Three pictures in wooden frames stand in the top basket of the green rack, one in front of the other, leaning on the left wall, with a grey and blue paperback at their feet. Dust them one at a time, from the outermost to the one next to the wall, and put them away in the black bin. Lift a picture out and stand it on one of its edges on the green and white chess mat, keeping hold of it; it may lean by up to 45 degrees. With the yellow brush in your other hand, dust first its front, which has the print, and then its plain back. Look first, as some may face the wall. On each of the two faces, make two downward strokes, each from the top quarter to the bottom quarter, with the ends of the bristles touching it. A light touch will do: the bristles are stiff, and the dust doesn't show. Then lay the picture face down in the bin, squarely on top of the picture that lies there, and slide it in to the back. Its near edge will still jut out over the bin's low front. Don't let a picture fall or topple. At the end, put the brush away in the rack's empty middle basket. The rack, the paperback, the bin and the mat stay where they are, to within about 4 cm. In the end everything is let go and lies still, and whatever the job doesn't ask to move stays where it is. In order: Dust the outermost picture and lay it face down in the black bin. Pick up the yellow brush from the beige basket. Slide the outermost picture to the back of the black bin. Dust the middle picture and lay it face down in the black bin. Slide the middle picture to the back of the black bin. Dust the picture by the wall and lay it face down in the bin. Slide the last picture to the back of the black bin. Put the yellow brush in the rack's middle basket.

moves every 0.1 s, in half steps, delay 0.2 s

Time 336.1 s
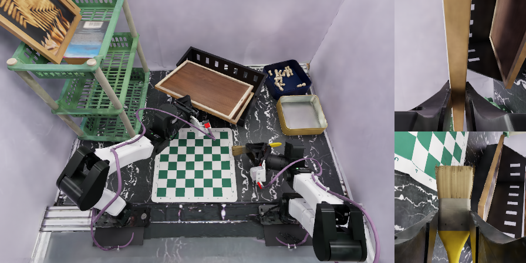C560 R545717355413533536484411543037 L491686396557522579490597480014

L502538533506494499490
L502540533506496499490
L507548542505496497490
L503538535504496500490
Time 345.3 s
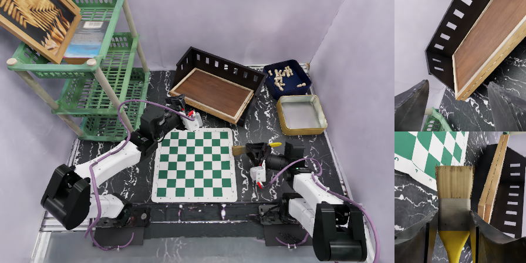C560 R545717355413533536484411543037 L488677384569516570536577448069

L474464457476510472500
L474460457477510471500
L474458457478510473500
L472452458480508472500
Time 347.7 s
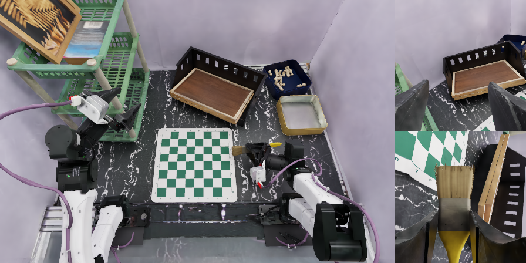C560 R545717355413533536484411543037 L449627355556476579583522448069

L448464485486478471500
L443464493486478471500
L442464498486478471500
L436468508485478469500
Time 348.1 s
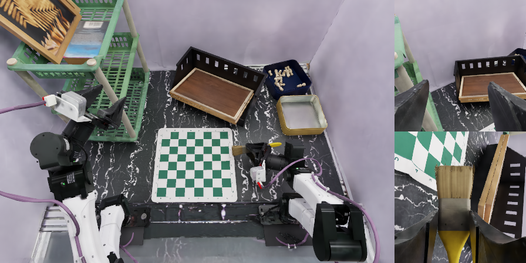C560 R545717355413533536484411543037 L440618352541470586591512461069

L434470516485480469500
L427470525484482468500
L423468526485482469500
L423466526488484470500
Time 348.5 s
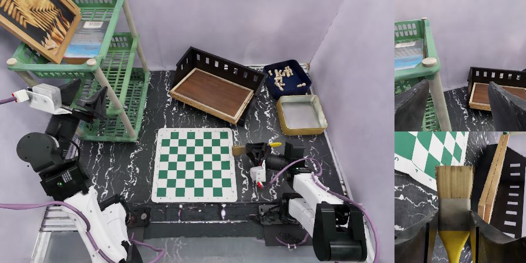C560 R545717355413533536484411543037 L429610353523468592597500475069

L424468528489486472500
L444482522490492478500
L442484523490492478500
L438484525490492478500
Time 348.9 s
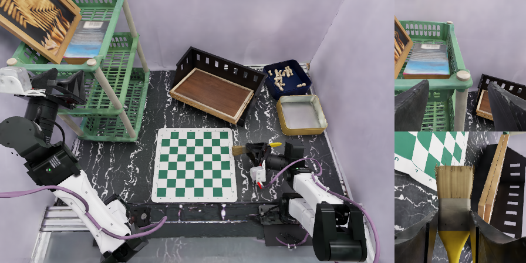C560 R545717355413533536484411543037 L416603358510469595598488486069

L444484522492492482500
L437490530491494480500
L429498537489494476500
L433496532490494478500
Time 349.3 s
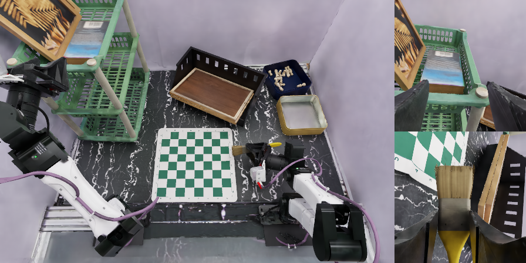C560 R545717355413533536484411543037 L407599362503470595598481491069

L428496535488492479500
L429498537487492477500
L435500531488492479500
L435500531490492478500
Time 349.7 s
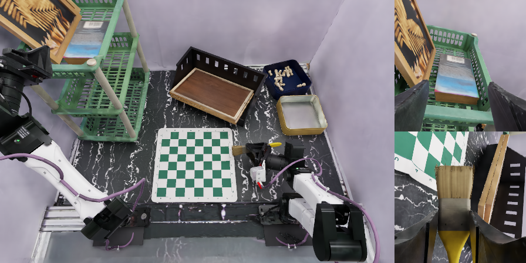C560 R545717355413533536484411543037 L395596370499474596596473494069

L434504530491492480500
L436502529491492480500
L448508522492492482500
L456512515493492483500
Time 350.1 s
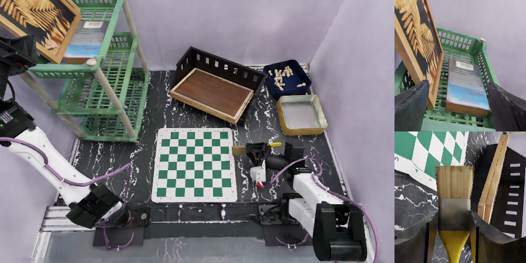C560 R545717355413533536484411543037 L387595376496476597594468496069

L465510510494494485500
L468504508495494487500
L468506508496494489500
L470510508493494488500
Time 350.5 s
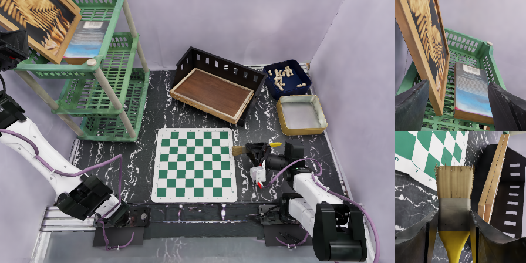C560 R545717355413533536484411543037 L382595379494477597593464497069

L472512504494494489500
L472508504494494489500
L472510504494494489500
L476508502494494489500
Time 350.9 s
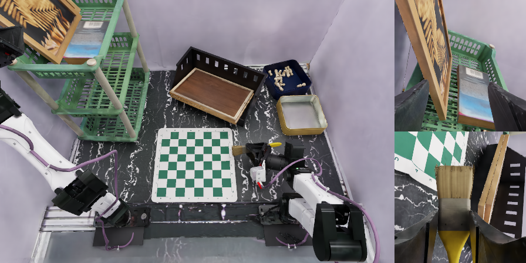C560 R545717355413533536484411543037 L380595380494479597593462498069

L481510499495496491500
L484512495495496491500
L487510493496496493500
L490510494496496493500
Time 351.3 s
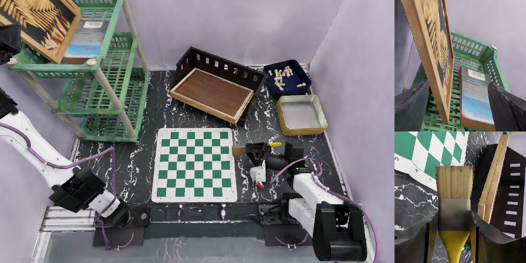C560 R545717355413533536484411543037 L378595381493479598592461498069

L490510494496496493500
L493508495496496493500
L495506496497498495500
hold
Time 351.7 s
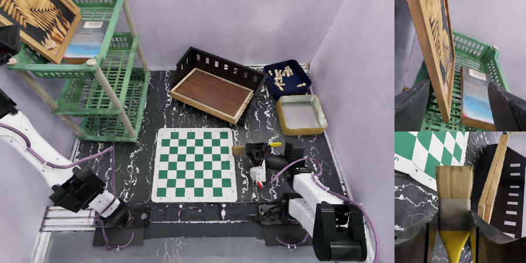C560 R545717355413533536484411543037 L377596381491481598591459500069

hold
L502496499
L502496499
L502496499
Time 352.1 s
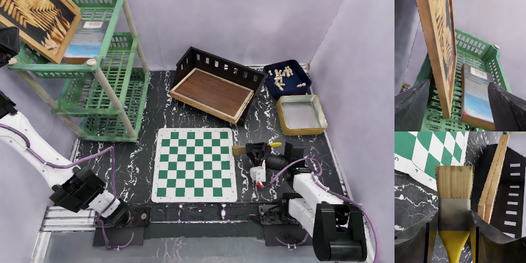C560 R545717355413533536484411543037 L377597381490482598590457501069

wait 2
L489500509500500500500
L477502517498500496500
L470504524
L466512526496498493500
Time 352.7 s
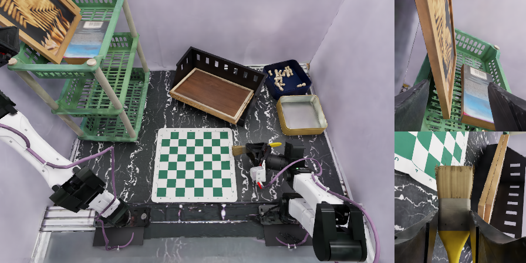C560 R545717355413533536484411543037 L376595381491481598591458501069

L472518520495498491500
L479516516495498491500
L484510513499500494500
L484508513
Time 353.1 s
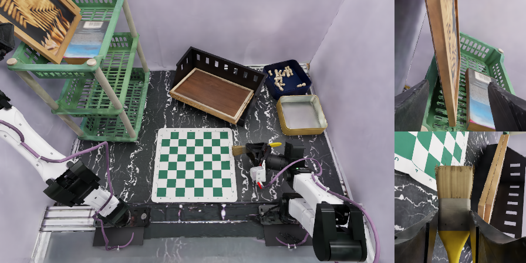C560 R545717355413533536484411543037 L372597384489483598590456502069

L483512514497500495500
L479510516
L484506513
L489508509
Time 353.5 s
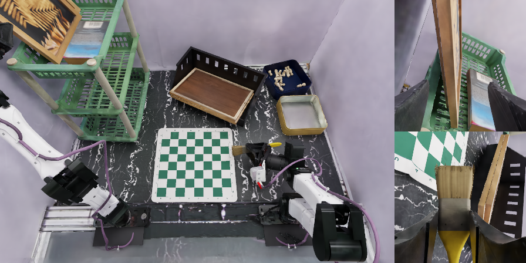C560 R545717355413533536484411543037 L370598386489483598589454502069

L494508506
L496506505
L496506505
L496506505
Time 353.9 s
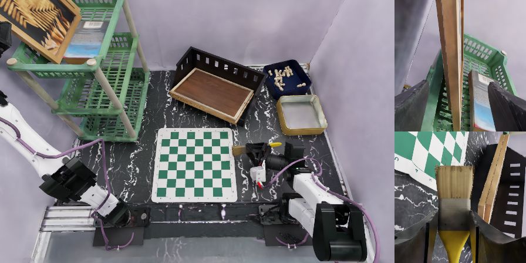C560 R545717355413533536484411543037 L369598386489484598589454502069

L497506504
L497506504
L499504503
hold
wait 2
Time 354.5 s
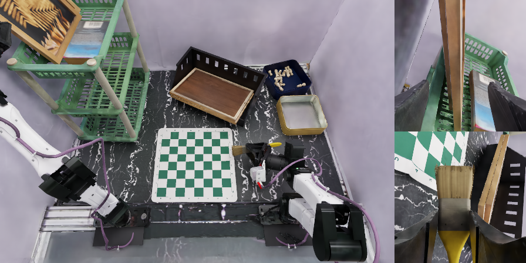C560 R545717355413533536484411543037 L368599387488484598588453503069

L494514510499498498500
L489526517498496496500
L491526533
L494520542
L503506542501502502500
L504498537
L505492525501500506500
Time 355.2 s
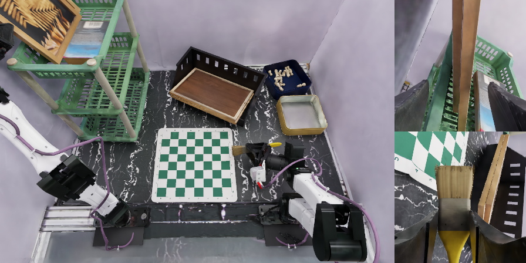C560 R545717355413533536484411543037 L367603392487487598586449505069

L508486518502500508500
L511486517502502508468
L510492518502502508468
L507496517501502506477
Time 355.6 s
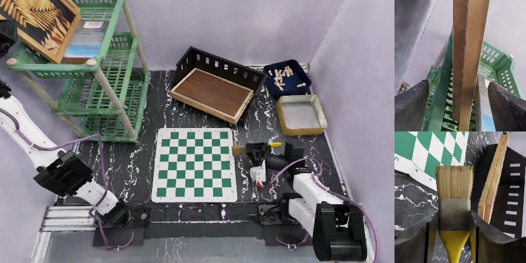C560 R545717355413533536484411543037 L367602395487486598586450505061

L506500515
L507496512
L507494508501500506492
L507492505501500506492
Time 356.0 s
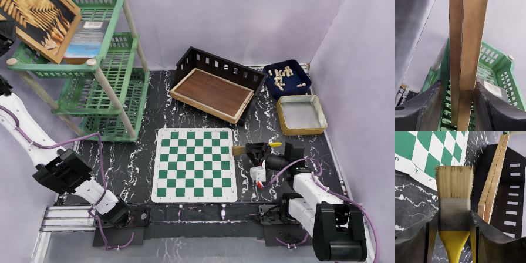C560 R545717355413533536484411543037 L367603398487487598586450504037

L508492502501502506494
L507494501501502506500
L505496502
L505498502
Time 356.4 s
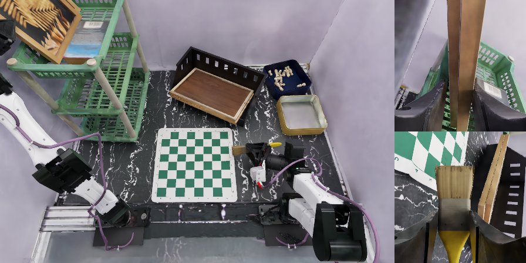C560 R545717355413533536484411543037 L368602398487486598587450504030

L505498502500502504470
L505498502500502504470
L501500502499500503480
L494506501498498501486
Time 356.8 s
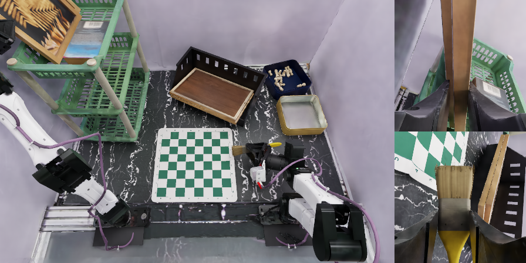C560 R545717355413533536484411543037 L370601398490485598588452502014

L494506501500498500486
L494506501500498500486
L494506501
L494506501
L494506501
L496504500
L497504499
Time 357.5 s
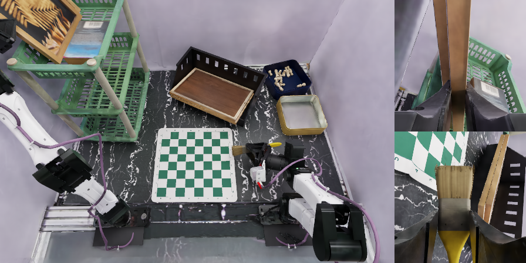C560 R545717355413533536484411543037 L369601399490485598588452502014

L497504499
L497504499
L497504499
L497504499
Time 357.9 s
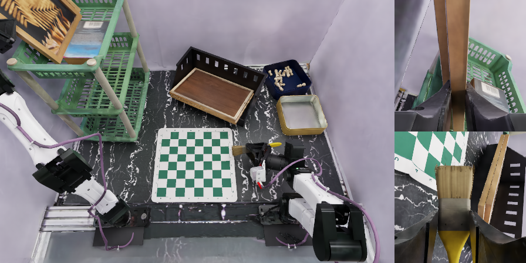C560 R545717355413533536484411543037 L369601399490484598588452502014

L497504499
L497504499
L497504499
L497504499
L497504499
L504492498502502504490
L510480497508508510490
L512468493512508514490
L513458491517510518490
L519442485521510521490
L525428479525510525490
L529406470529508523490
L534386463533508523490
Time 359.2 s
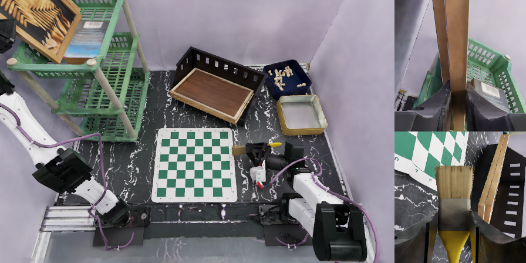C560 R545717355413533536484411543037 L369601399491483598588453500014

L536368453537506518490
L539350442542502513490
L538364445539502513490
L552368446539502504490
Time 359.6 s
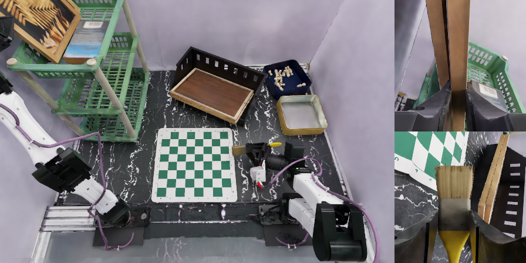C560 R545717355413533536484411543037 L369596397491479597589455499014

L567378452537504496490
L581384455535506485490
L580384454534506491490
L578386450533508498490
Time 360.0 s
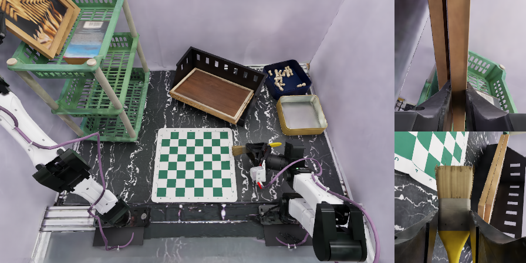C560 R545717355413533536484411543037 L368594396487478597587450500014

L580388447534508495490
L576386447534508499490
L572388449535506501490
L566390450535506506490
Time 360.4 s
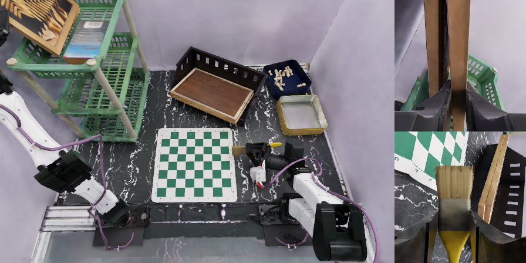C560 R545717355413533536484411543037 L371593396485479597582443501014

L572394453534508504490
L580396454534510499490
L585398455535512497490
L581398453533512498490
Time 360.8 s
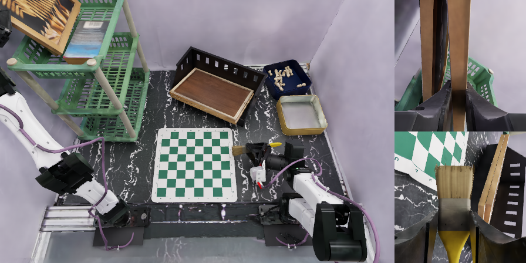C560 R545717355413533536484411543037 L373593396483479596580440501014

L579396452534512499490
L576392451533512502490
L577394453534512504490
L580394454534512504490
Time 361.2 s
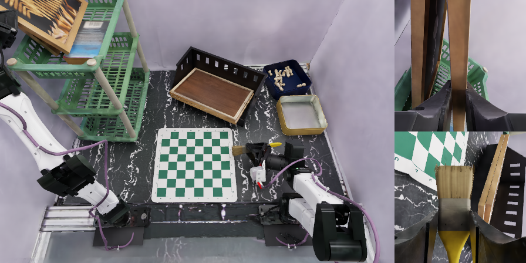C560 R545717355413533536484411543037 L377594397483481597576435501014

L574394452535512506490
L569392451536512507490
L562388447537510509490
L561386448538510511490
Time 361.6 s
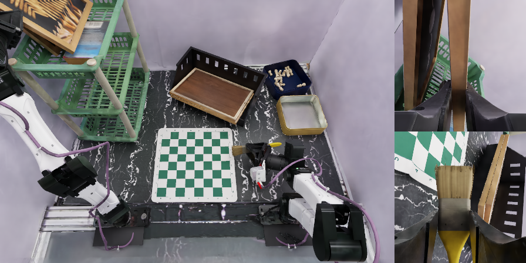C560 R545717355413533536484411543037 L379595397483483597574433501014

L561386448538510511490
L561386448538510511490
L557390450537510514490
L547400458533508514490
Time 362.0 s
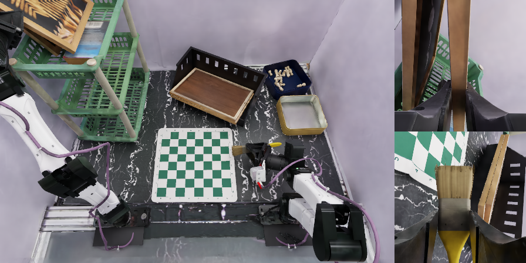C560 R545717355413533536484411543037 L381592395484481597573432499014

L532418471529506516490
L517442486523504512490
L504468500515504510490
L497488506507502508490
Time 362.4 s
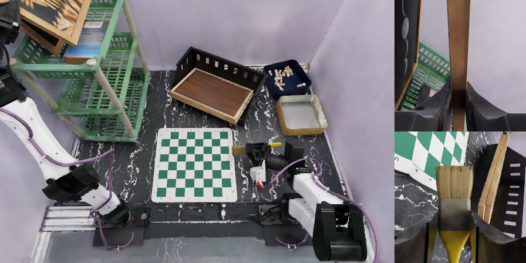C560 R545717355413533536484411543037 L387582390487470594575435490014

L494498510
L490504510
L488508511
L488512511
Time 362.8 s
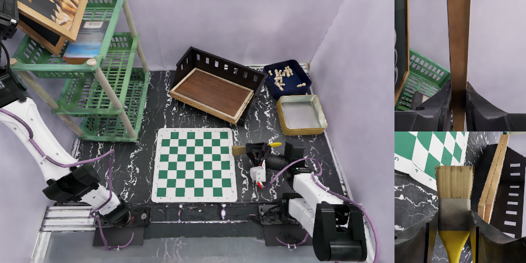C560 R545717355413533536484411543037 L388579390490465593577438486014

L489512509
L493506504
L496504500
hold
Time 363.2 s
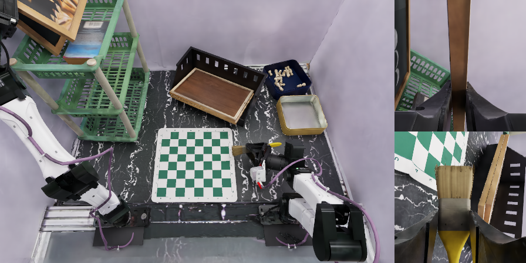C560 R545717355413533536484411543037 L387580391489466594577438486014

hold
L514494497497502490490
L528488493495506482490
L551486488490512474490
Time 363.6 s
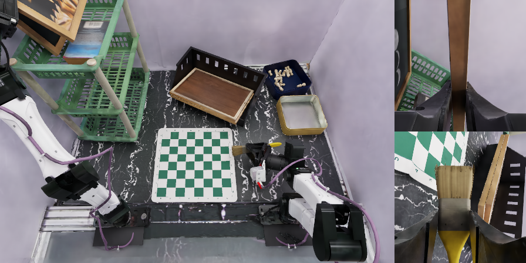C560 R545717355413533536484411543037 L387580391489466594577438486014

L567492486486516467490
L577512482479520466490
L578532484470520466490
L557544491470516471490
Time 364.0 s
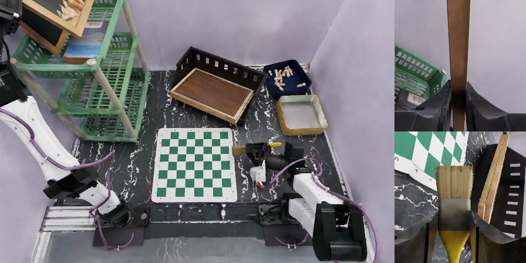C560 R545717355413533536484411543037 L398574387495467594573434481014

L560552485466516475490
L562556484467518482490
L570558477466520484490
L580558472468522492490
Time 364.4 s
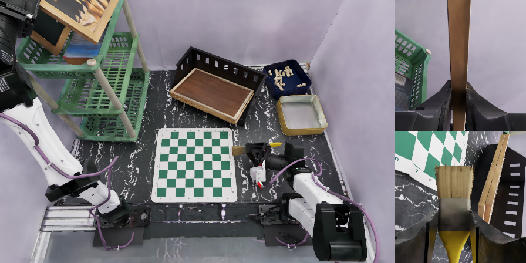C560 R545717355413533536484411543037 L409579385502481598564425484014

L587558463470524499490
L593556453472526504490
L573538455481520503490
L570538452482520508490
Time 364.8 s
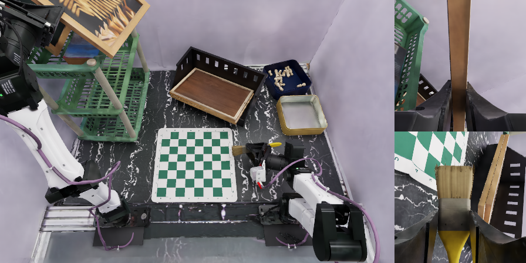C560 R545717355413533536484411543037 L419586384511494599561422488014

L568546458481520511490
L578562464475524512490
L562556472477520508490
L559562470477520508490
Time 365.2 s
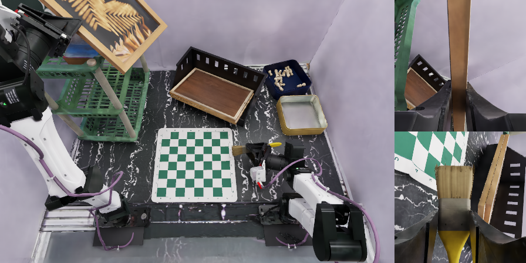C560 R545717355413533536484411543037 L432591378523502597564425486014

L555564467476518511490
L565572464475520514490
L556558469479518512490
R499494498 L556562469480520513490
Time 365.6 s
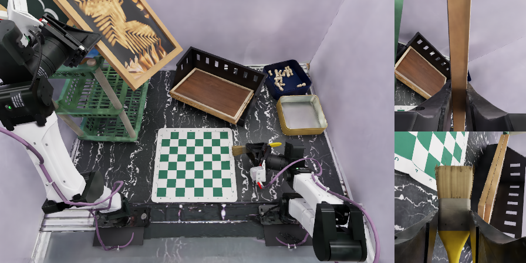C560 R545717355413533536484411543037 L441598374531512594567427487014

R498490496501500497490 L552566469478518514490
R497486495503500496490 L560576467477520517490
R496486497 L548564471480516513490
R496482497503502494490 L546566468481516515490
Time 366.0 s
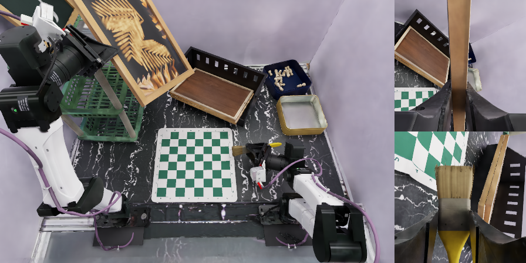C560 R545716355413533537484411543037 L450606370539523589571431486014

R493478495504502491490 L544566469481516515490
R489470492506502490490 L551576465478518519490
R492472498505502493490 L543564470481516515490
R492474498501504493490 L540570469479516516490
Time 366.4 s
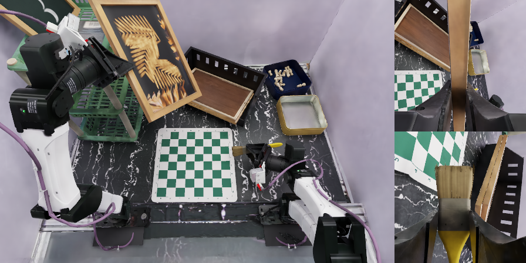C560 R544714354414535537481410539037 L456614366543532584575435486014

R492474498501504493490 L536574471479516516490
R487468493502502492490 L542584465477518517490
R491468496503504494490 L536568466480516513490
R491464496503504494490 L533572465480516513490
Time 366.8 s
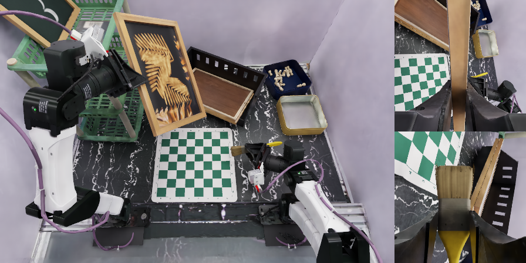C560 R542711352415537538477410536037 L463623362547543577579441485014

R488464495502504492490 L529574466478514514490
R484460493502502492490 L532588462476514515490
R488466495503502494490 L526570469479512512490
R487464493503504494490 L521576468478512510490
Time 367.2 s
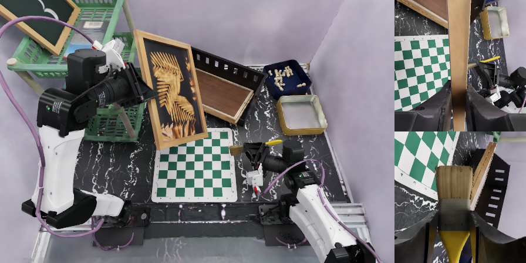C560 R540706351416538538473409531037 L468633358549553569582445484014

R482464492503504494490 L515578469477508508490
R475454488507500492490 L516594464473510508490
R482456496506502494490 L515574469478508505490
R480458497506506494490 L511572471478506501490
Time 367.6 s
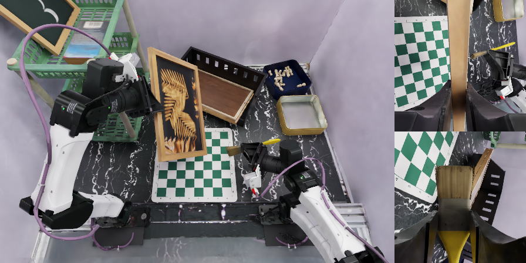C560 R536702348416540537469409528037 L471645354548564561585450486014

R474458494508504493490 L505574472477504499490
R462450489510502492490 L502588467474502498490
R451442490512504493490 L500594463470502499490
R446442493514508492490 L499596464468500495490
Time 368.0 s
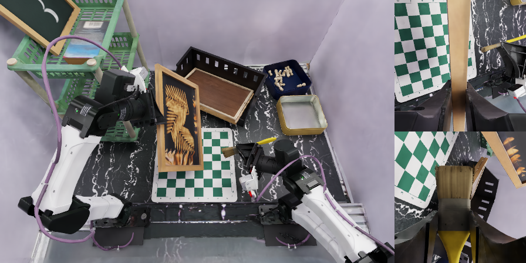C560 R530697344416543534463410522037 L470658351545572553588453489014

R446450498512510493490 L499586469469498494490
R444450501513514495490 L496578472469496494490
R438442507517518498490 L495570478469494494490
R432436506517516502490 L497564479471494493490
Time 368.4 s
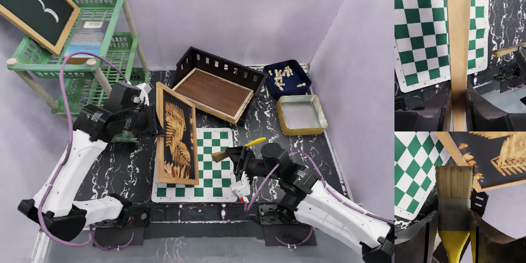C560 R521695339419550531453413517037 L468671348541579545589455496014

R425430505519516505490 L502560483470496496490
R424428508520518507490 L508556486470498499490
R428428506519518510490 L515548490470500499490
R429426505517516514490 L516548491470500499490
